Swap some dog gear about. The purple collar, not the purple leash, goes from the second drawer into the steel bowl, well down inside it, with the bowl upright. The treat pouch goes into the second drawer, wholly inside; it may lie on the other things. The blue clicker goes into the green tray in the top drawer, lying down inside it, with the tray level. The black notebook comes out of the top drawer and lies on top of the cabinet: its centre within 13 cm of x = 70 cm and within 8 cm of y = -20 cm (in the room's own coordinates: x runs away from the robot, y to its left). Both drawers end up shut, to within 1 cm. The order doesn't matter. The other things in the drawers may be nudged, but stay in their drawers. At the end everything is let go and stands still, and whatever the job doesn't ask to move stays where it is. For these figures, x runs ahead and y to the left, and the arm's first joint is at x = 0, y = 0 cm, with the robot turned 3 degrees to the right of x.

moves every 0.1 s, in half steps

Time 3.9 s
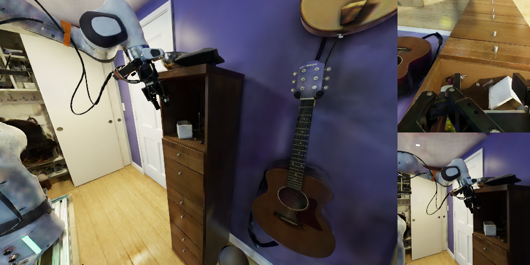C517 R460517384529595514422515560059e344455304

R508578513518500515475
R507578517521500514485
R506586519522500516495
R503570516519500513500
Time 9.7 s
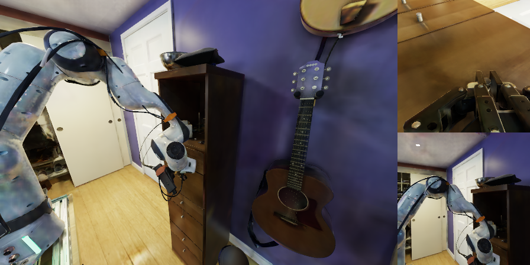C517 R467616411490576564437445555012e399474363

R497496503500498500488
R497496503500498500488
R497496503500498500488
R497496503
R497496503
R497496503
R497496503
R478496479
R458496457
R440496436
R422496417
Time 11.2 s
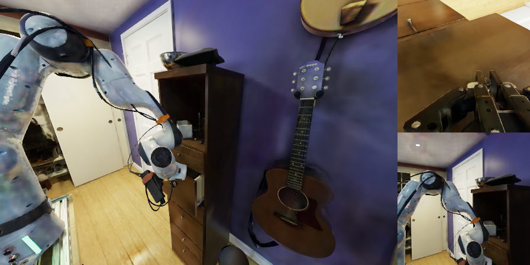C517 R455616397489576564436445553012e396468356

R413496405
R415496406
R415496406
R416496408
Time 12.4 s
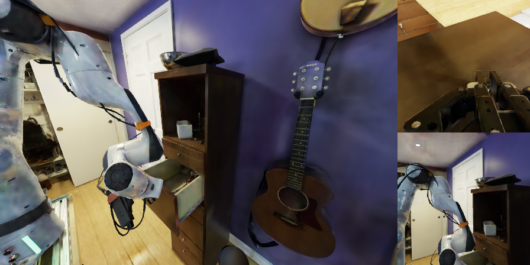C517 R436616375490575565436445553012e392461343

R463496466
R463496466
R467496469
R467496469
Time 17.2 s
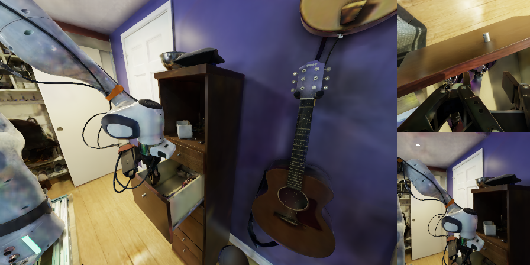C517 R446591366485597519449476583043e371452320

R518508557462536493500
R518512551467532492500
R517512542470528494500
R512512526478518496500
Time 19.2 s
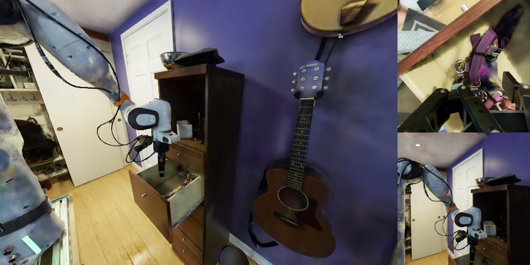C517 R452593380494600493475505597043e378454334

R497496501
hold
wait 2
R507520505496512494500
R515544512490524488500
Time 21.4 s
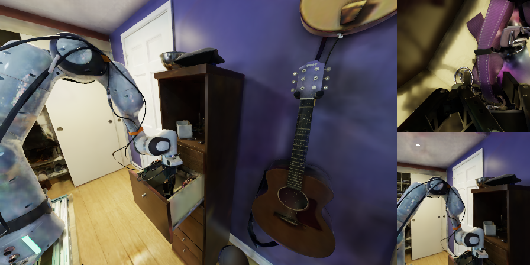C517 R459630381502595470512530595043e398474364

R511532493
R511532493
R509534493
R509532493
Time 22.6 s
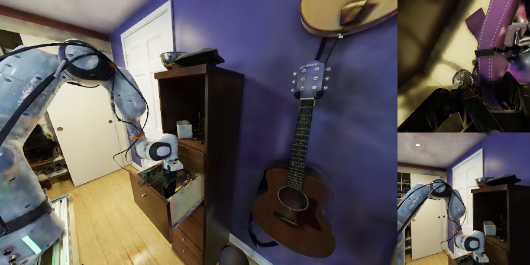C517 R461635380503596471513529595043e401478366

R500506500
hold
hold
hold
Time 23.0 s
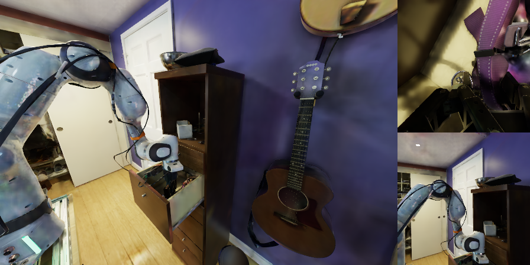C517 R461636380502596471513528595043e401478366

hold
hold
hold
hold
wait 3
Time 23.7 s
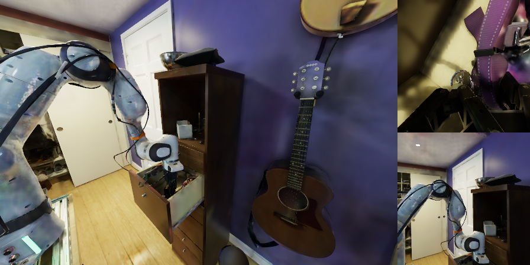C517 R461636380502596472512528595043e401478366

R498498499499500502460
R498498499499500502460
R498498499499500502460
R498498499497500501470
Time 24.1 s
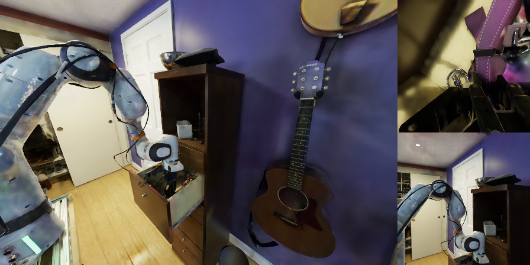C517 R461636380502596472512528595020e401478366

R498498499497502501479
R499498497497502501482
R499498497498502499483
R499498497500502500483
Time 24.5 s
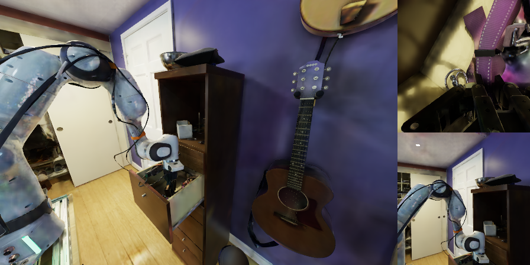C517 R461636380502596471511528595016e401478366

hold
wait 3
R495470507
R492444516503502497490
R489418526504500495490
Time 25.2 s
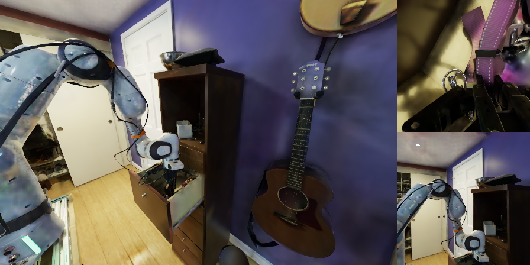C517 R461633381501596471512528595015e400476365

R484400533506498494490
R480384531509500493490
R477378524513502494490
R480364503521510495490
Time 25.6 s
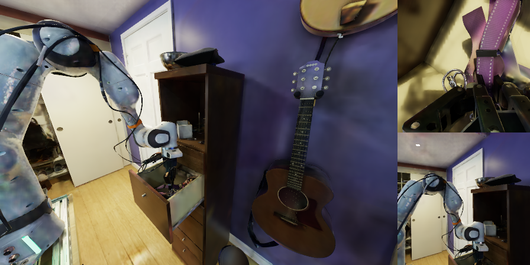C517 R460618387504597475515524596014e393468358

R481354487529520496490
R482346472535528498490
R483340464541532498490
R482334466542528496490
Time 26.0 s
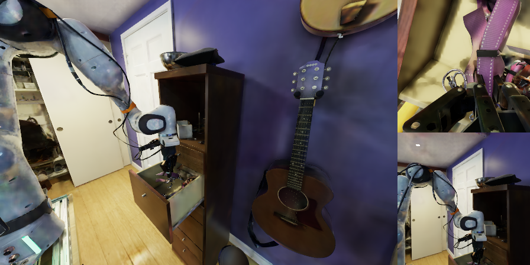C517 R461597384503599490531508595014e383457341

R480330472541524493490
R476328483536518489490
R474328491533516486490
R474328497529514485490
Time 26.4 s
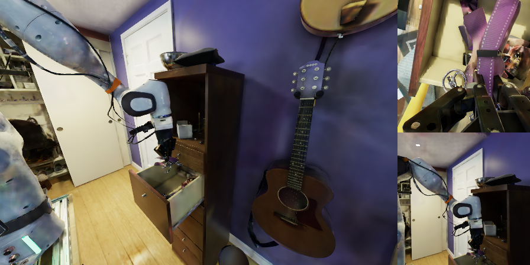C517 R461572381507600507542491590014e368452321

R477330498528514482490
R481332500526512482490
R484334498525512479490
R484336496523514478490
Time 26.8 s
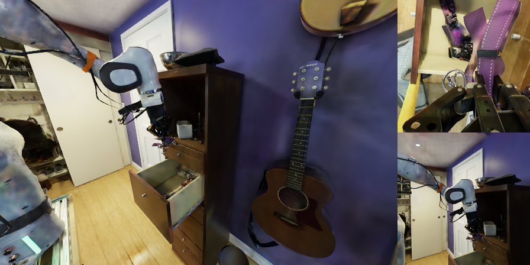C517 R459547382515597519547476585014e353453306

R488336498521514478490
R490334499521514478490
R496330501521514478490
R500330500520516480490
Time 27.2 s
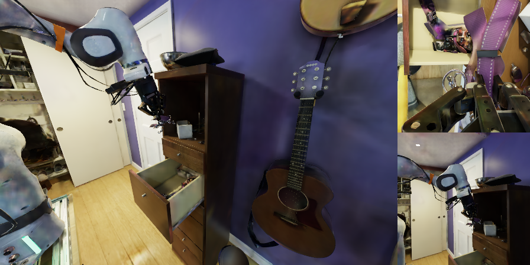C517 R457523381526592528550462578014e341457296

R501328503522516480490
R503330503522516480490
R502330505522516480490
R507330511521516482490
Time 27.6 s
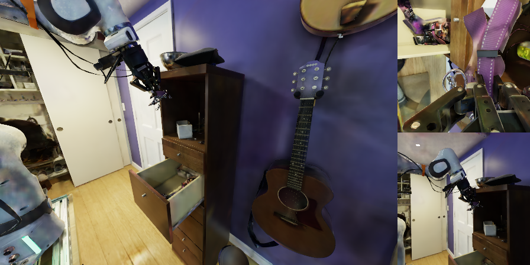C517 R456498381537586536552449569014e334461291

R510330519521514482490
R521332531521514482490
R530334541521514484490
R543342558521514484490
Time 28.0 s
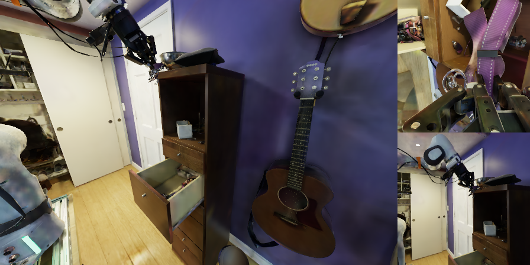C517 R456474383547577543550436558014e332462292

R555346571518514485490
R571356587517512487490
R565398574512508490490
R577402583512508490490
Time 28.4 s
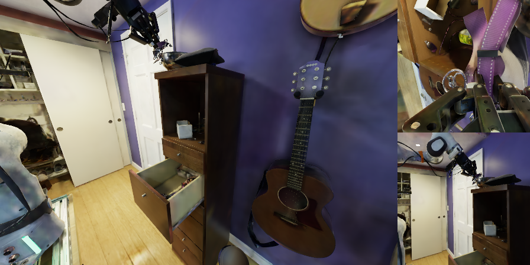C517 R460456391553571547549430551014e336458298

R585400594515508488490
R592384610517508487490
R578410592512506490490
R582408597512506490490
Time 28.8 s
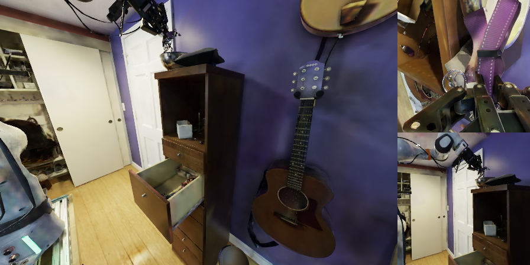C517 R468444402557566549548425545014e345454306

R588402604515508488490
R594386617518508485490
R579410594515506488490
R584408598513506488490
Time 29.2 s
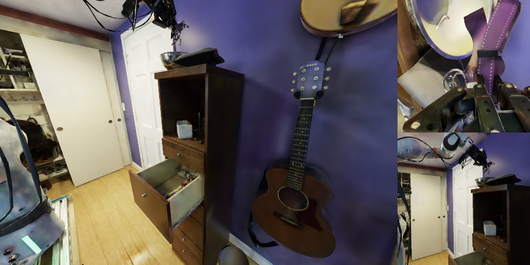C517 R475432414561560552546420540014e354451315

R570432572510506491490
R556448552507504492490
R541468534505504493490
R531478522504504495490
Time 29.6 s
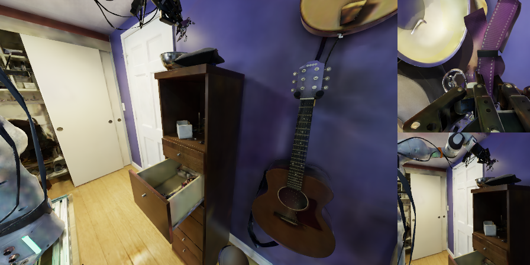C517 R480427420562558553545418537014e360451321

R524482515502502494490
R522484514
R521490514
R517494512
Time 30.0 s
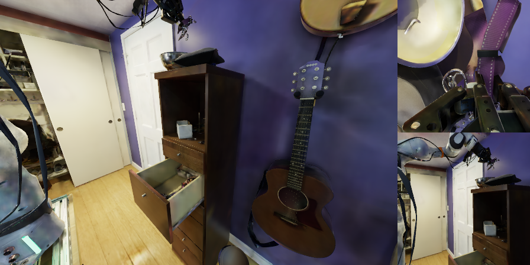C517 R482425421563557553544418536014e362451323

R512496508
R506496502
hold
R498498495
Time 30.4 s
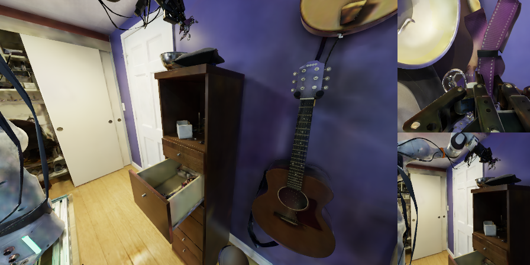C517 R484424423564556553543417536014e363451324

R497500497
R497502497
R497502497
R497502497
R497502497
R497502497
R497502497
R488514510492490497490
R479524524484480492490
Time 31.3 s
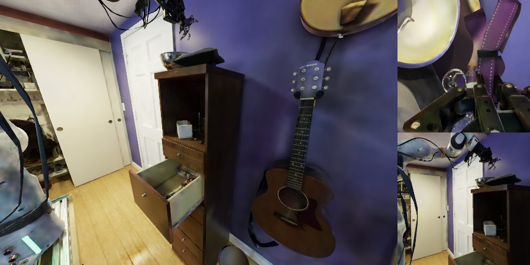C517 R483424423564556553542417537014e363451324

R469536538474468489490
R465542545471462487490
R464546547469460487490
R464548547468458489490
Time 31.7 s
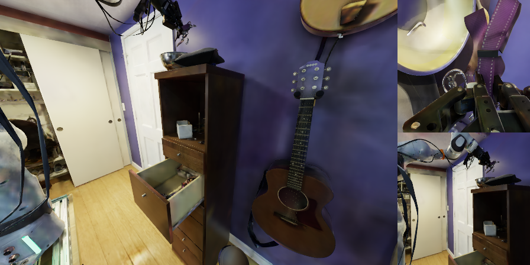C517 R479429429560559555529421554014e363451324

R466552547466458488490
R470556547465458490490
R480568544465458490490
R490576541467462492490
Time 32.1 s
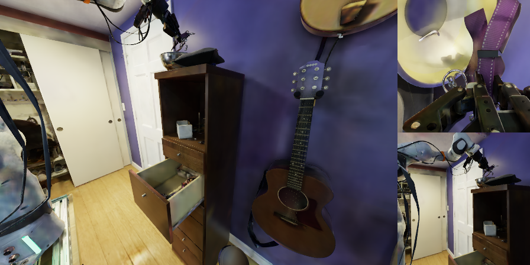C517 R476436434555564554513430570014e364451325

R495562532476470496490
R498558525479476499490
R498552518483478500490
R497550514483480500490
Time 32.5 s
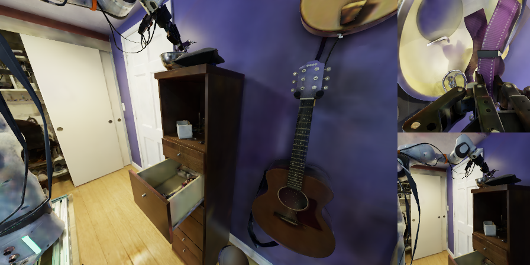C517 R477444437552568552504437578014e366451327

R497546514485482501490
R496536511489484500490
R495532509493488502490
R494530506495490502490
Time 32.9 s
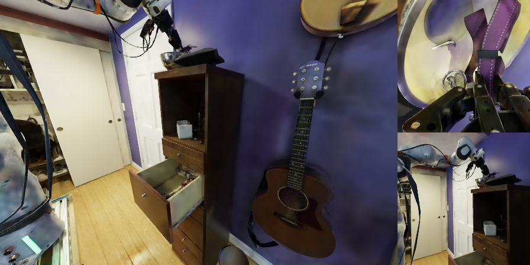C517 R477448438550570551501441581014e367451328

R494528506497490503490
R494528506497490501490
R494528506497490501490
R494524506500492500490
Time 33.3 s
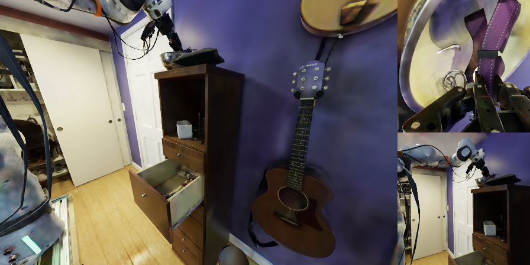C517 R478451438549571550500442582014e367451328

R492518506500492500490
R492512506500492500490
R490508503500492500490
R490506503500492500490
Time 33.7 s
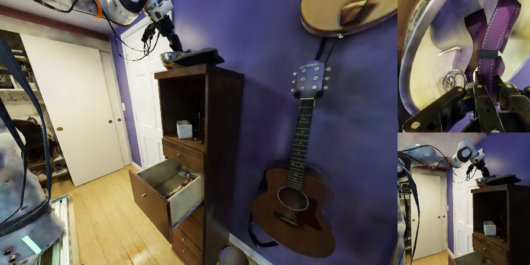C517 R478452439549571550500443582014e367451328

R490506503500492500490
R491506501501494503490
R492504499
R494502498
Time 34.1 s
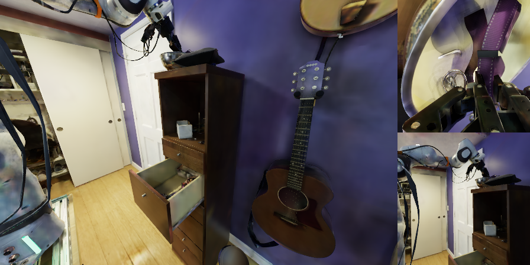C517 R477453439548571551498443582014e366451328

hold
hold
hold
hold
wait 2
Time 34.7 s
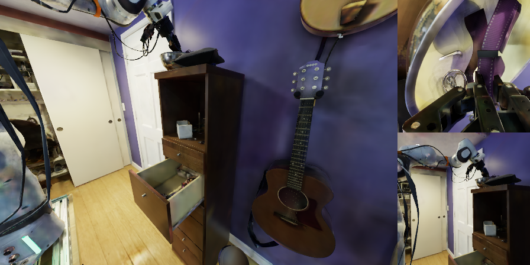C517 R476453439547572552498442582014e366451327

R502498501500500500530
R502498501500500500530
R502498501500500500529
R502498501500500500520
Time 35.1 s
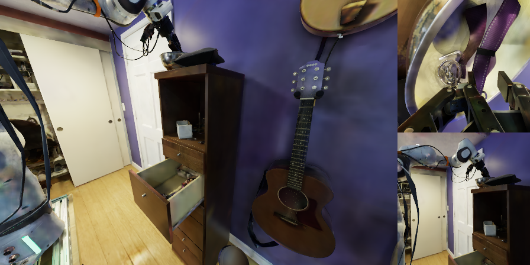C517 R476453439547571552498442582037e366451327

R502500501500500500511
hold
hold
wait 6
R493464491505502498500
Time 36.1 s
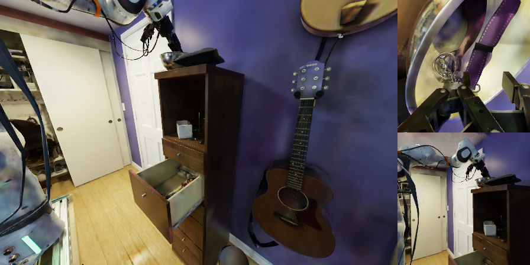C517 R476453439547571552498442581043e366451327

R483428481511504493500
R475400457519506494500
R468390435527508497500
R473424416529510502500
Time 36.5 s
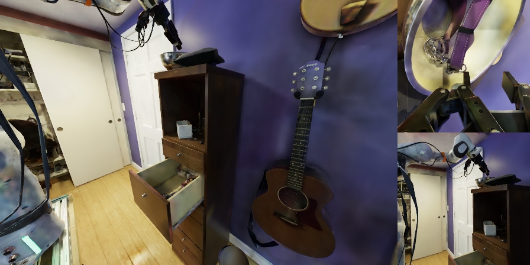C517 R474439434550564558497435576043e363451323

R479462403530512506500
R485500399528512510500
R487518423520508509500
R485528422520506509500
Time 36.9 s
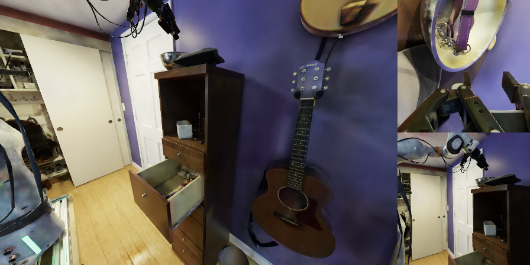C517 R473434421551558564503425566043e356451314

R484532420522506510500
R486534410524506511500
R484530426518506509500
R479530422520504509500
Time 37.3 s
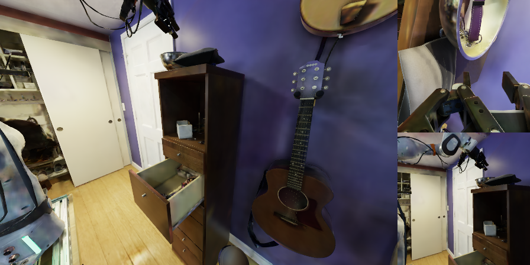C517 R474437409550553568509418557043e350453306

R477528422522504510500
R479530416524504511500
R481526429521504507500
R480524438519504507500
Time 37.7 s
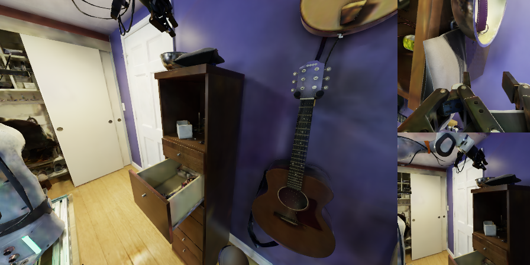C517 R474439397550548572515413547043e345456299

R480522450517502506500
R481520459515502505500
R483518464511500504500
R482516472509500503500
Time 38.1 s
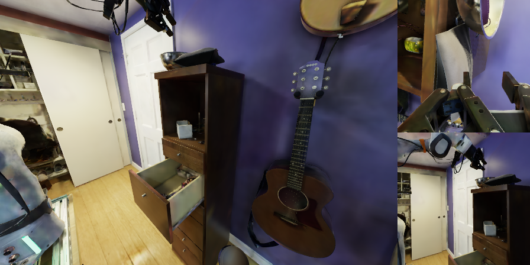C517 R473441390550544575518411541043e342458294

R485514478508500503500
R487512483508500503500
R488510485508500503500
R488510485508500503500
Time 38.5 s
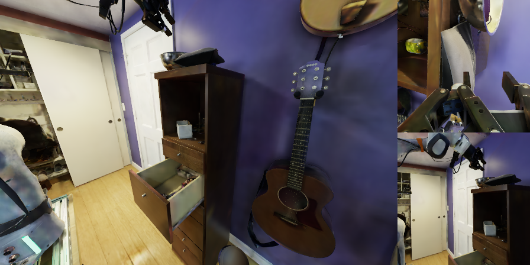C517 R473442386549542576520409537043e340459291

R488508485506500502500
R488508492
R488506498
R489506502
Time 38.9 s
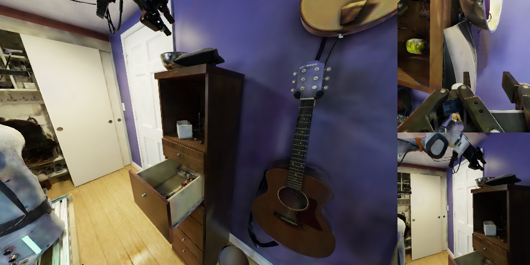C517 R472442384549542576521409536043e339460290

R490506503
R490506503
R490504503
R493502502
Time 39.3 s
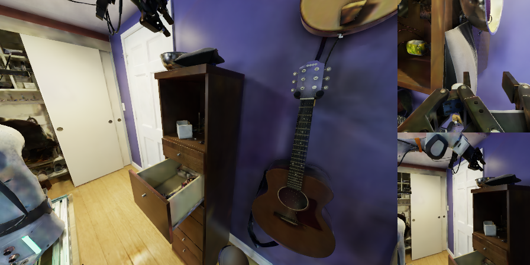C517 R471443384549541577521409536043e339460289

R496500501
hold
hold
hold
hold
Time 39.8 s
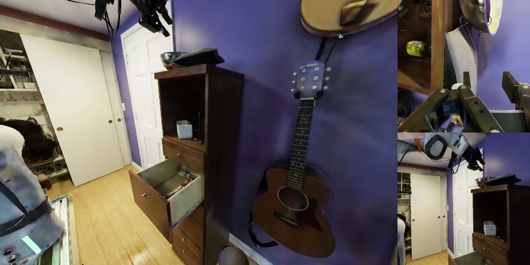C517 R471443384549541577521409535043e339461288

R505528504513496494533
R507558505526490488533
R505562504525488490530
R502578507530486487521
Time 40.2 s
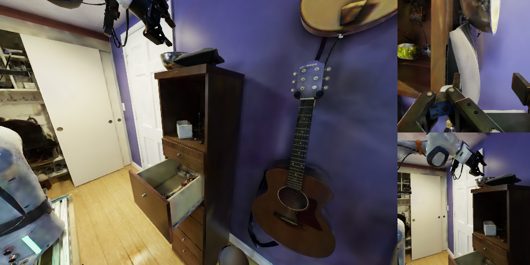C517 R474450386548531582515405527069e342463283

R497576514533484484512
R493558514528486487500
R496554528528488487500
R502540535528490487500
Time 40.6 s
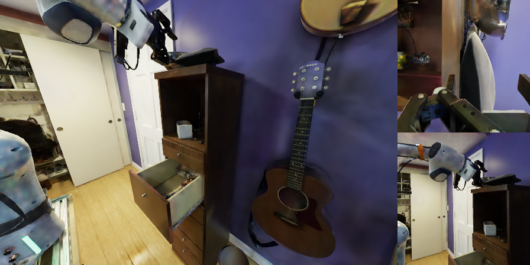C517 R475460389546516587507401514076e352469271

R504528537526490488500
R507518541518490492500
R509504533515494495500
R510492525511496493500
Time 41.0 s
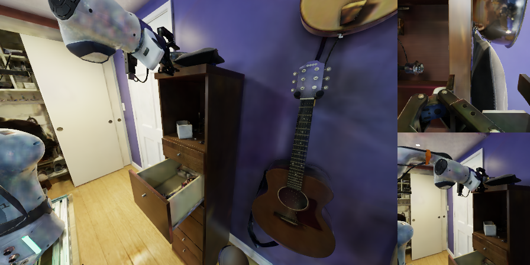C517 R477466396543507590504400506076e367475265

R511488517508498494500
R510484514506498496500
R513482511505500498500
R516478510
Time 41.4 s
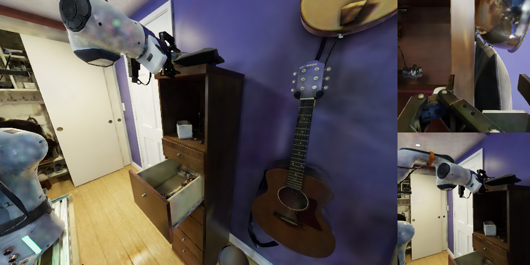C517 R477467399542506590503400505076e373476264

R517476511
R521476512
R522476510
R521476506
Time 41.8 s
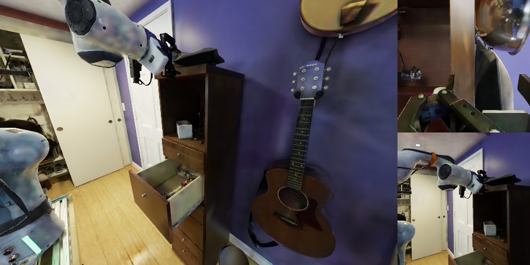C517 R477467401542505591503400504076e376476265

R521476501
R520476499
R518476496
R516480497
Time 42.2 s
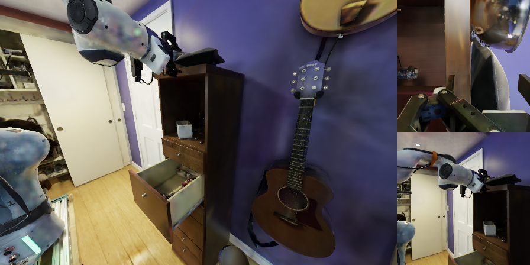C517 R479465401543504590502400503076e377476265

R510488501
R505496504
R502500505
R501502503
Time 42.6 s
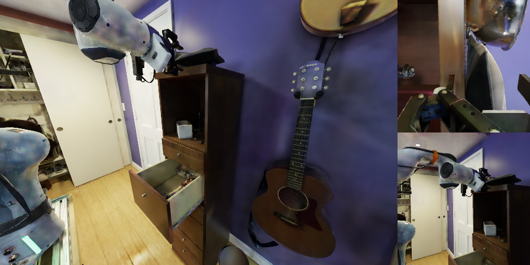C517 R480464401543503590502400503076e377476265

hold
hold
hold
hold
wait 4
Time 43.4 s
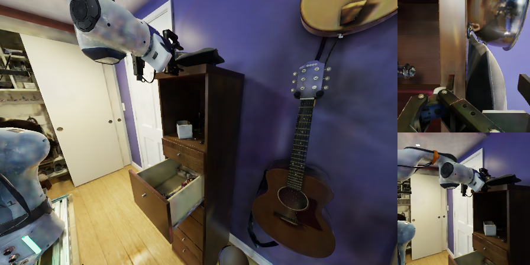C517 R480464402543504590502400503076e377475266

R497500497500498500460
R497500497500498500460
R499500497500500500460
R499500497500500500460
